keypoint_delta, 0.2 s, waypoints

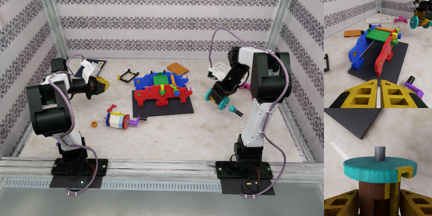R 238 717 817, -35 93 7, 72 21 66, 40. L -221 632 806, 83 30 47, 49 0 -87, 0. Camera 820, 0 69 73, 100 0 0

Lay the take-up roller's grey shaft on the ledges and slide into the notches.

R479470532494490525440480466 L500500500
